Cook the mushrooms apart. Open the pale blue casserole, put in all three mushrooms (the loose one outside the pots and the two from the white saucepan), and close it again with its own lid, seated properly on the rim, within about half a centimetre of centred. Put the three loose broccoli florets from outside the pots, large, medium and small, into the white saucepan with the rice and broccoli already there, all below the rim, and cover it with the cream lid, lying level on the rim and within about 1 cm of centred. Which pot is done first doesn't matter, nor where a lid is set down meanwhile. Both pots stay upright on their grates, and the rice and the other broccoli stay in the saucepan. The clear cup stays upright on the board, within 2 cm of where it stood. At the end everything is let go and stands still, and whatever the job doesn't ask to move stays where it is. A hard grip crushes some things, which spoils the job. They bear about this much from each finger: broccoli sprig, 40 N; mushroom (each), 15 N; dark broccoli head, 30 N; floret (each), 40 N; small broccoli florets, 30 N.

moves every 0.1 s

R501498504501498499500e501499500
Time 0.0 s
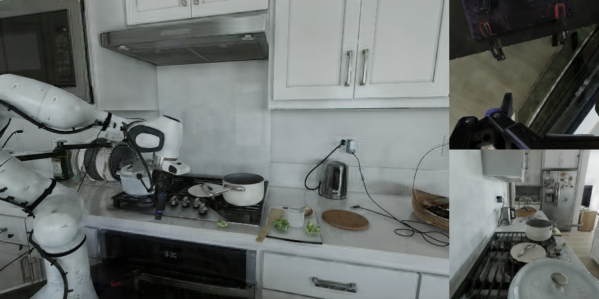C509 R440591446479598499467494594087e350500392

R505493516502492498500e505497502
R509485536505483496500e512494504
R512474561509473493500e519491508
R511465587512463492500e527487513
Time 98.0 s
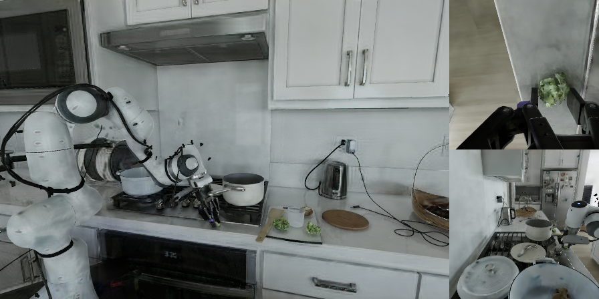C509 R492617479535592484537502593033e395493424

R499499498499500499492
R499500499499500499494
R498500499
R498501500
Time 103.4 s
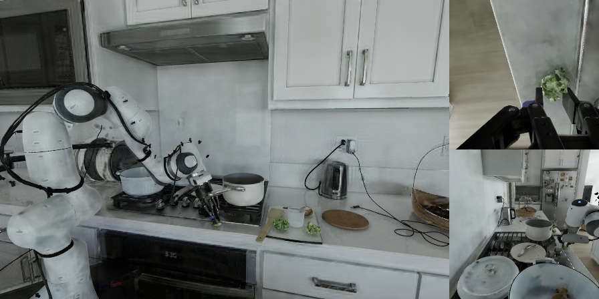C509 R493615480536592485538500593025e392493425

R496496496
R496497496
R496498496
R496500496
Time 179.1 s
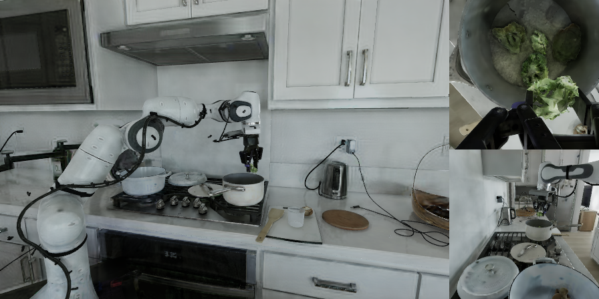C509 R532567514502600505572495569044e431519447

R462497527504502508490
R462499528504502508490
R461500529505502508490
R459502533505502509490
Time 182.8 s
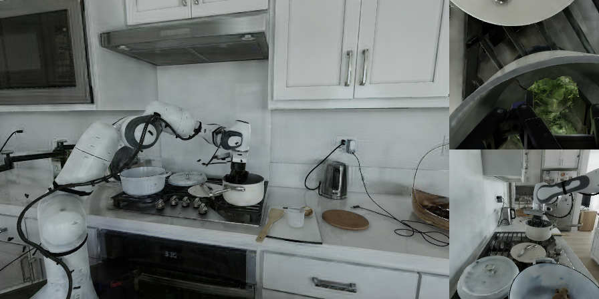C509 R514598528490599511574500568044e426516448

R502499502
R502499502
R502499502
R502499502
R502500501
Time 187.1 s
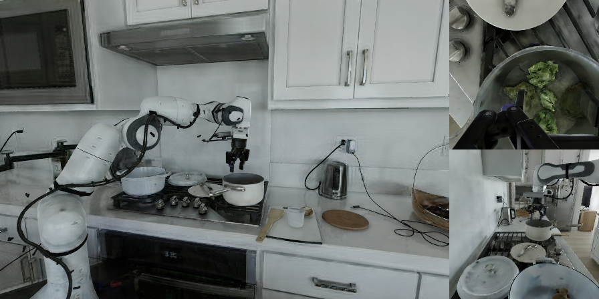C509 R516572528491599509572500569066e427517448

R524500485500479489519
R529500484501476488509
R530501483501475487500
R529501481501475487500
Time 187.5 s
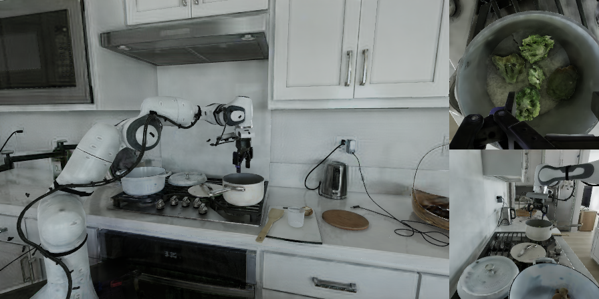C509 R524572524499600507558495581080e428517448

R527501480501474487500
R524500479501474487500
R522499479501474487500
R520498478501474487500
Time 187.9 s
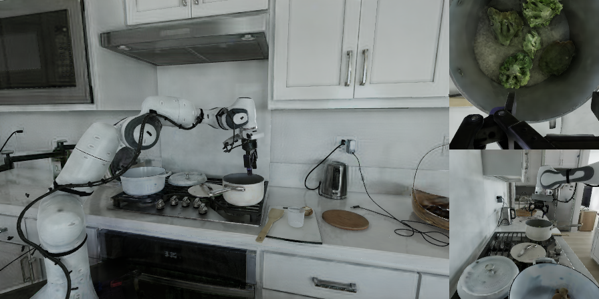C509 R536572519512599508533488594080e428516445

R519498478500474487500
R518498478500474487500
R517499479500473487500
R517499480500473487500
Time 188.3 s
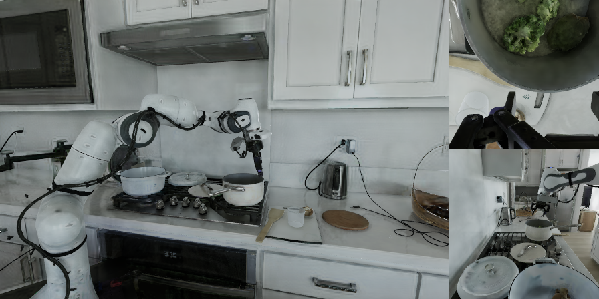C509 R545572513522597512508486599080e428513441

R516500481500473487500
R516500481500473487500
R516501483500474487500
R515502484501474487500
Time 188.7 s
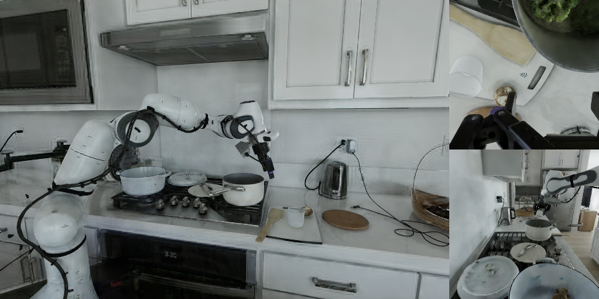C509 R554573507530594516482489598080e428512438

R518505484501474487500
R520508484502474488500
R524512484502478490500
R529516486502481491500
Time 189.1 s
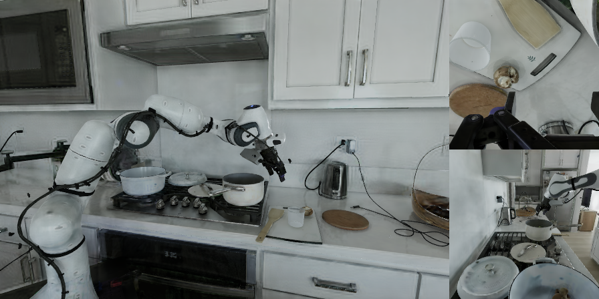C509 R562576501536591522459494591080e431513434

R534520489503484492500
R526516496503488494500
R529517498504489494500
R533517500504488493500
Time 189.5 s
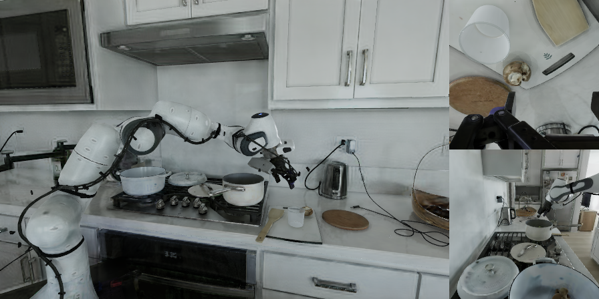C509 R570582496537589526449496586080e436517432

R536518499504487493500
R532515499504490494500
R531513500504491494500
R527510502504492494500
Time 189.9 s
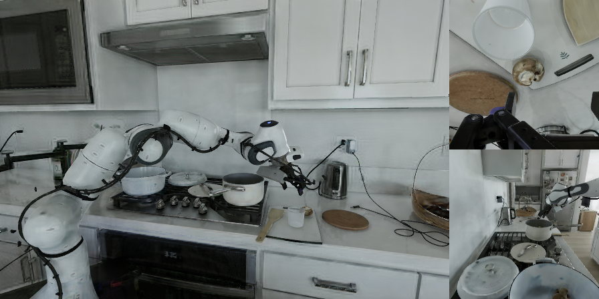C509 R578589494538588529442498581080e442523432

R525507504504492494500
R522505504504493494500
R519503504505494495500
R517501504505495495500
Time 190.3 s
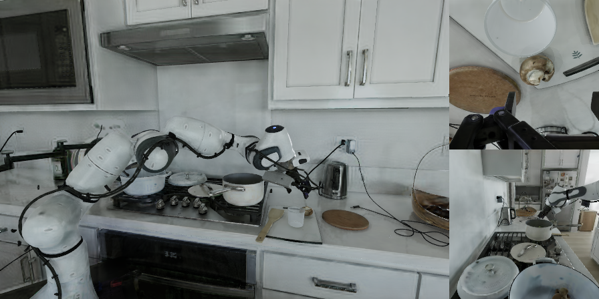C509 R583592493538587531438500578080e446529431

R515500504504495496500
R514500503504495496500
R513500504504495496500
R512501503504496496500
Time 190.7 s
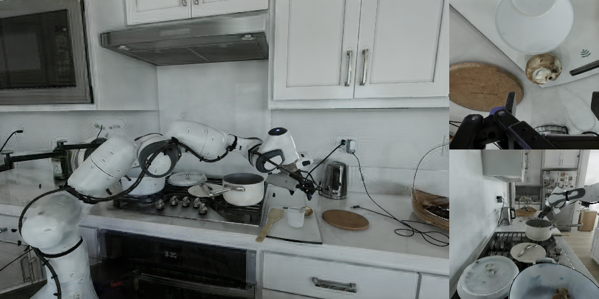C509 R585593492539586532436501577080e448531431

R509499504504496497500
R507497505504497497500
R505495506504497497500
R503495506504498498500
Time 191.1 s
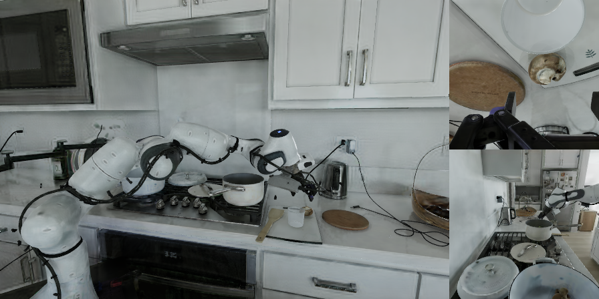C509 R587594492539586532435502576080e449533431

R503495505504498498500
R503495505504498498500
R503496503503498498500
R502498502
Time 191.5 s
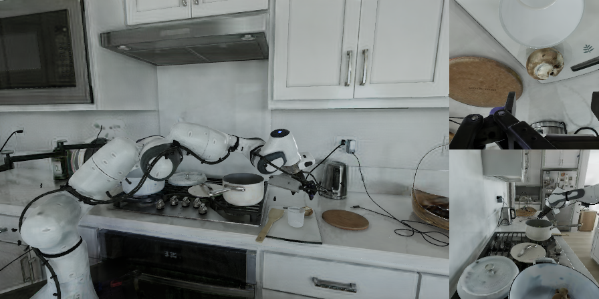C509 R587593493540585535434500575080e449533431

hold
hold
hold
hold
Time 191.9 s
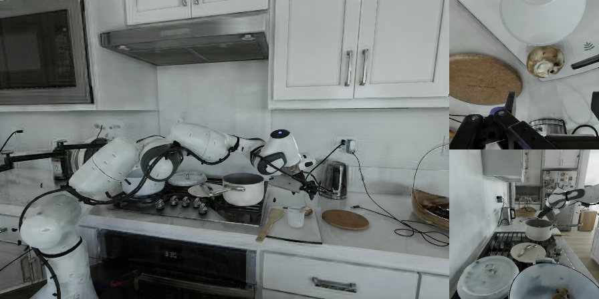C509 R588593493540584536433500574080e449534430

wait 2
R503514503500500500494
R507527507500500500494
R511536509500500500495
R511531509
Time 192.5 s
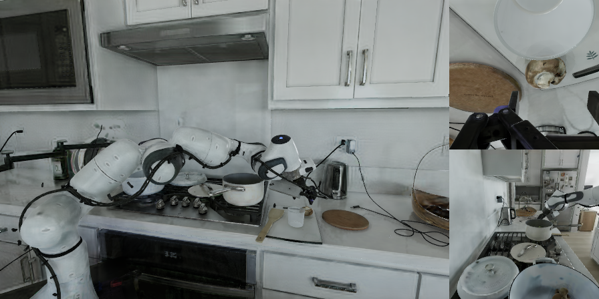C509 R589600494539584536433499574074e451537431

R512526510
R512519510
R511515509
R510513508
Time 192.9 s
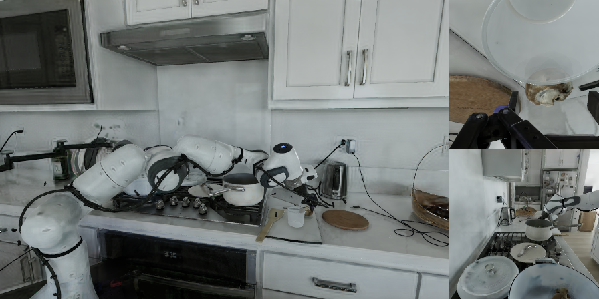C509 R591607496539584537433499574074e453543432

R509510507
R508508506
R507507506
R506507505
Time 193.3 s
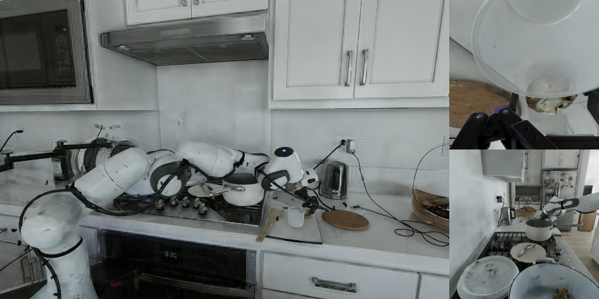C509 R592610497539584537433498574074e455547433

R506508505
R506508505
R505506504
R504503503
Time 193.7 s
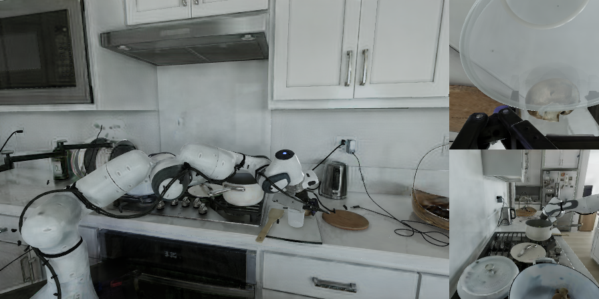C509 R593613498539584538433498574074e455549434

R504501503
R503499502
R502499502
R502500502
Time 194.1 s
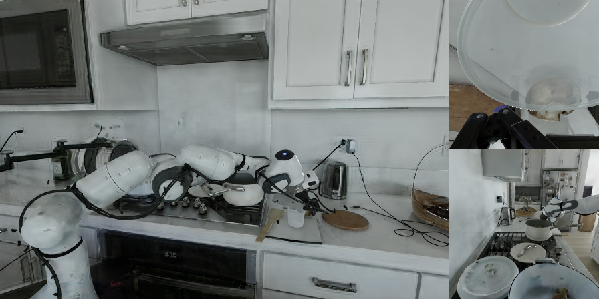C509 R593613498540583538433498574074e455550434

R501500501
hold
R501502498
R501501497
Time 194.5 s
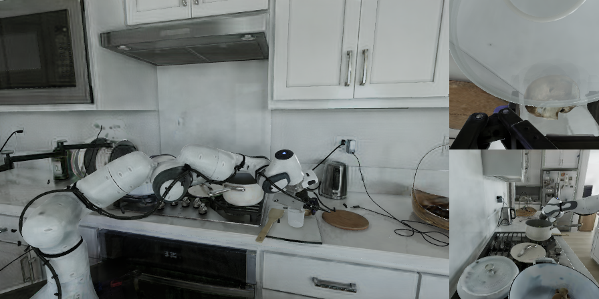C509 R594613499541583537433500574074e455551435

R500501497
R499501498
R498500499
hold
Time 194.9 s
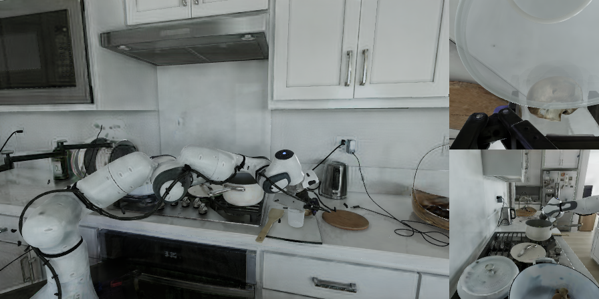C509 R594613498541584536433501574074e456552435

hold
hold
hold
R499499500500500500480
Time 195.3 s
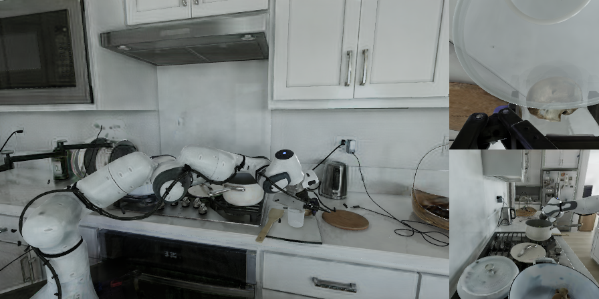C509 R594613498540584536433500574073e456552435

R499499500500500500480
R499499500500500500483
R499499500500500500494
hold
